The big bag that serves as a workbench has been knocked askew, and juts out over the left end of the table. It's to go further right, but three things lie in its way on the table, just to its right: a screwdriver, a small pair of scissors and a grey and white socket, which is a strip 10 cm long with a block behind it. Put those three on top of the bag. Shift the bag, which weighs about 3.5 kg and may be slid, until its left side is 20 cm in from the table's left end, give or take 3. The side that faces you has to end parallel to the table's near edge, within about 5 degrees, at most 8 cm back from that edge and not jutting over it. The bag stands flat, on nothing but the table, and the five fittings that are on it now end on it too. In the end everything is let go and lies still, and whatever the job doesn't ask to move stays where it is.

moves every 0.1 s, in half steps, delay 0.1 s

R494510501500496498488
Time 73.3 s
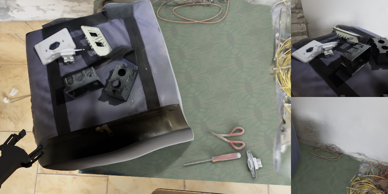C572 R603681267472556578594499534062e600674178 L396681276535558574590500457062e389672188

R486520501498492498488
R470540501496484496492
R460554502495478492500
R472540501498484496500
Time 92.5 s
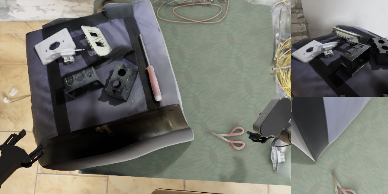C572 R544732285468591527560497580060e606669226 L396681276535558574590500457062e389672188

R534538482
R532538481496496500500
R540544482498488500500
R551554472496490500500
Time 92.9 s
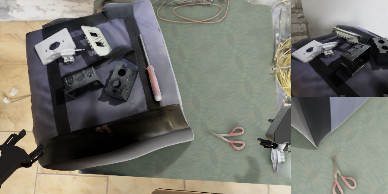C572 R552740282467591524553497585060e608671218 L396681276535558574590500457062e389672188

R534536482e498512466
R532538481498496500500
R536546480500488500500
R547556473496488500500
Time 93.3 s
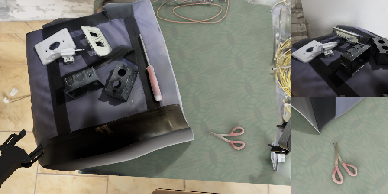C572 R561748278466592521546497589060e608673211 L396681276535558574590500457062e389672188

R528534483
R527534485498496500500
R534544482500488500500
R542548476496490498500
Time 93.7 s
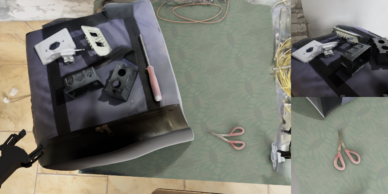C572 R568756274465592517539497592060e608674209 L396681276535558574590500457062e389672188

R540546478496488500500
R538548480498484500500
R529536485498490500500
R521528488498490500500
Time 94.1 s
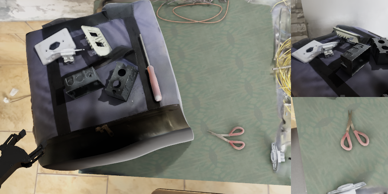C572 R576765270465593512530498595060e607675209 L396681276535558574590500457062e389672188

R521528488498486500500
R519526488498488500500
R513520491498488500500
R509518491498488500500
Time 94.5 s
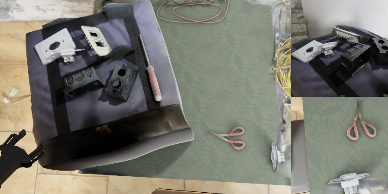C572 R581770269464593509520499598060e606676211 L396681276535558574590500457062e389672188

R507516493498490500500
R505512493498492500500
R503510494498492500500
R504510496498490500500
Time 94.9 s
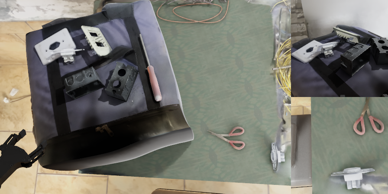C572 R583772267464593505513499599060e606676214 L396681276535558574590500457062e389672188

R504510496498490500500
R502508496500494500500
R500506496500496500500
R502506496498494500500
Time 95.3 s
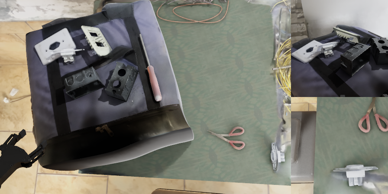C572 R584773267464593503508499600060e605677216 L396681276535558574590500457062e389672188

R500504496
R496502498
R496502498
R496502498
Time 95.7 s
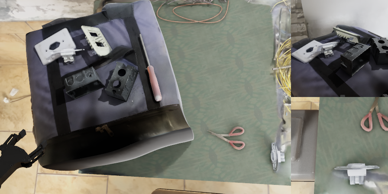C572 R584774267464593502506500600060e605677217 L396681276535558574590500457062e389672188

R498502498
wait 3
R490508499
R482516500
R464530504
R452542505
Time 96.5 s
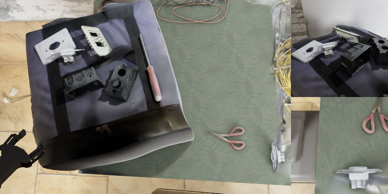C572 R581777266464593502506501600060e603679217 L396681276535558574590500457062e389672188

R450546505
R458544504
R478528502
R486526503
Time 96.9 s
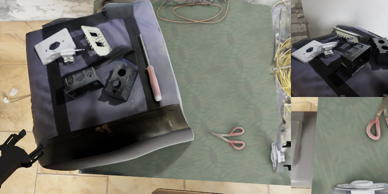C572 R572785267464593501506501600060e599684219 L396681276535558574590500457062e389672188

R492530505
R490526501
R490522503
R494520503
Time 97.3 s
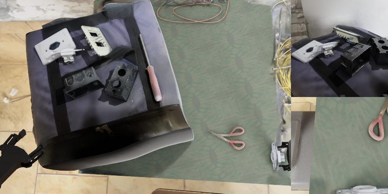C572 R571790267464593502506501600060e596686220 L396681276535558574590500457062e389672188

R494518503
R498512502
R498510502
R498510502
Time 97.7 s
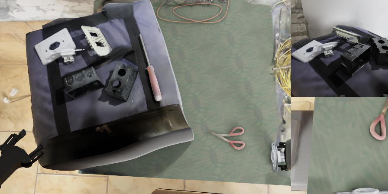C572 R570793267464593502506501600060e595687221 L396681276535558574590500457062e389672188

R496512502
R498508502
R498506500
R500506502
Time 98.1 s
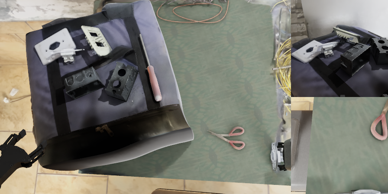C572 R569795267464593502506501600060e594688222 L396681276535558574590500457062e389672188

R502506500502498498460
R502502502502498498460
R500500502500500500460
R502500502500500500461
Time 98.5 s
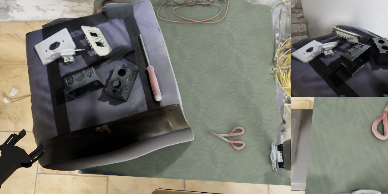C572 R569795267464593502505500600039e593688222 L396681276535558574590500457062e389672188

R502500502500500500461
R502500500500500500461
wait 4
R500488500
R500476500
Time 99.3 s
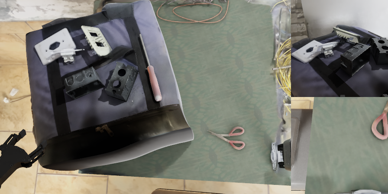C572 R569795267464593502505500600039e594687221 L396681276535558574590500457062e389672188

R494452505500502500490
R488434505
R472418517502502498490
R460414522502504498490
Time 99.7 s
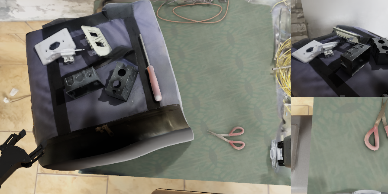C572 R565782270464593503509501600039e598684220 L396681276535558574590500457062e389672188

R445414530502502500490
R441416534502502500490
R434414543502502500490
R434416541502502500490
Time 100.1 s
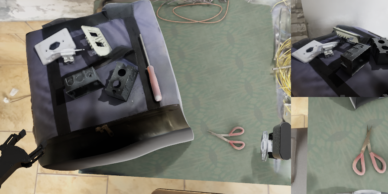C572 R553765276464593504514501599039e600680224 L396681276535558574590500457062e389672188

R432416543502502500490
R432416541502502498490
R430414542504502498490e475486565
R430414542504502500490e469484568
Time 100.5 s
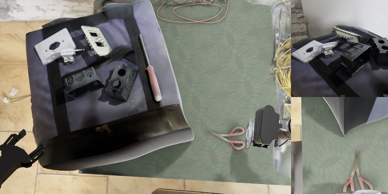C572 R540748285465594506519500598039e597676236 L396681276535558574590500457062e389672188

R426416538502502502490
R426416538500502500490
R426414538502502500490
R426414540502504500490
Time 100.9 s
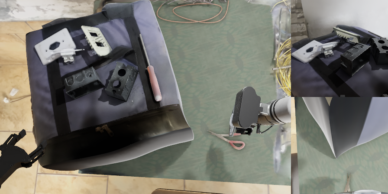C572 R526731293465593508523500597039e590669249 L396681276535558574590500457062e389672188

R428416538502504500490
R428416538502504500490
R428416538500504500490
R426414538500504500490
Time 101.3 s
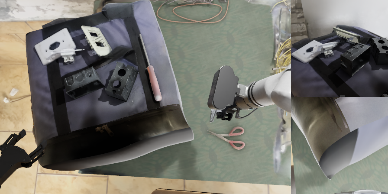C572 R512715301466594510528500596039e578659262 L396681276535558574590500457062e389672188

R425414536500504500490
R425416534502504502490
R428434524502504502490
R431452513500504500490
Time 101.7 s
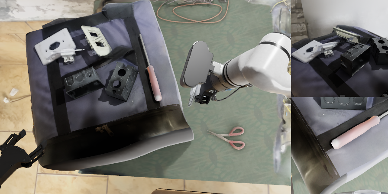C572 R500701307466593511531500595039e565648268 L396681276535558574590500457062e389672188

R443468508
R440482500500502498490
R431492495500504500490
R430494489
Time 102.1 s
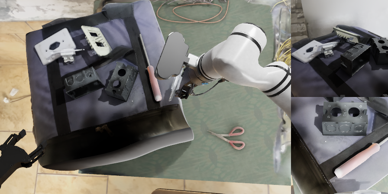C572 R485695308466593512535501594039e552641270 L396681276535558574590500457062e389672188

R432500487502502500490
R428506485502504498490
R436506485500502500490
R438508486500504500490
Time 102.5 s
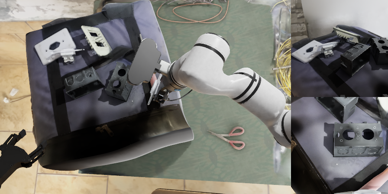C572 R474695306467593513537500593039e542639269 L396681276535558574590500457062e389672188

R434510487500506500490
R440516484
R457520488500502500490
R479528496
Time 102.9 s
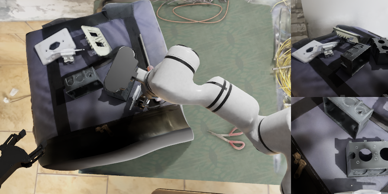C572 R462698304467593514541501591039e533639267 L396681276535558574590500457062e389672188

R488530497
R496528498500502498490
R498524498
R498516498
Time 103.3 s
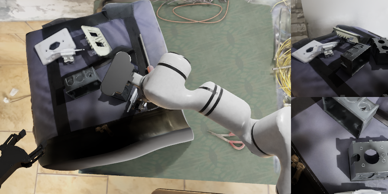C572 R460703304468593514541500591039e531641267 L396681276535558574590500457062e389672188

R500510500
R500504500502500500514
R500502500502500500514e500512500
R500502500500500500512
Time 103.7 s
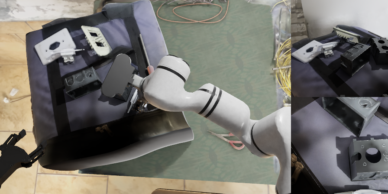C572 R460704304468593516542499591049e531642267 L396681276535558574590500457062e389672188

R500504498
hold
hold
hold
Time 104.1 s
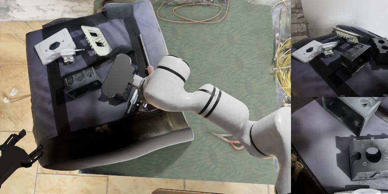C572 R460704304468594515542500591052e531643267 L396681276535558574590500457062e389672188

R504486498
R508474495
R512450495
R515432494
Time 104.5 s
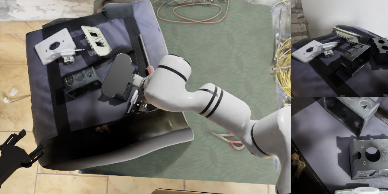C572 R462700303468594514542500591052e531640267 L396681276535558574590500457062e389672188

R510440499
R506456501
R504480500
R502492500
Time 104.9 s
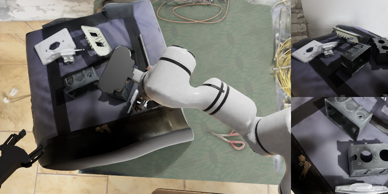C572 R463691302468593515542500591052e532636267 L396681276535558574590500457062e389672188

hold
hold
R514498497500500502495
R525496493500498502495
R549494491
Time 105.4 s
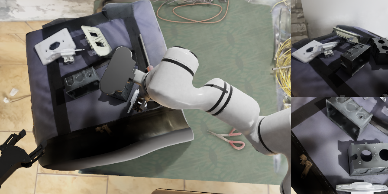C572 R465690301467593515541500591048e536636268 L396681276535558574590500457062e389672188

R565492487500498502500
R552496493
R553498492500498502500
R563496483
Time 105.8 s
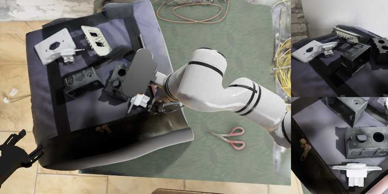C572 R475689298465593514538500592047e546640270 L396681276535558574590500457062e389672188

R575498486500498502500
R571510487500496502500
R571524487500496502500
R561526488
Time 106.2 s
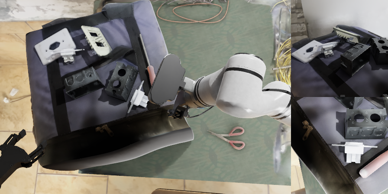C572 R489691295464592514535500594047e559646269 L396681276535558574590500457062e389672188

R553538488500498502500
R547548489500496502500
R547556489498498502500
R545556491500498502500
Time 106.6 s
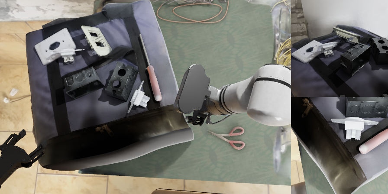C572 R499700292462592513533500594047e570655266 L396681276535558574590500457062e389672188

R545560489500498502500
R545562489500498502500
R527540493
R525538493498498502500
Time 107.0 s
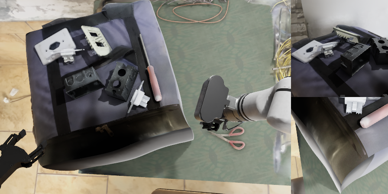C572 R507710291461591512531500595047e579664260 L396681276535558574590500457062e389672188

R531548491
R545564487498498502500
R527538491
R527538493
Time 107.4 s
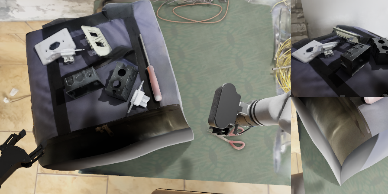C572 R513719289460591511529501596047e585671253 L396681276535558574590500457062e389672188

R531548493500498502500
R545564487500498502500
R527538491e514532462
R527538491498500502500
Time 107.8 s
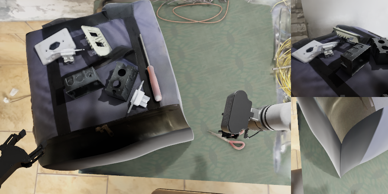C572 R520729287459590511527500596047e590676245 L396681276535558574590500457062e389672188

R531548491
R545564487498500502500
R527540491
R527540491498500502500
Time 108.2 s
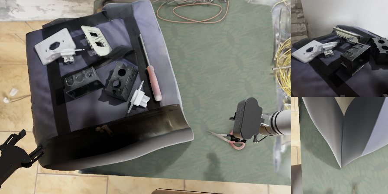C572 R526737285457590511524500597047e592681238 L396681276535558574590500457062e389672188

R533548492
R545562485496500502500
R525538491
R525540489498500502500
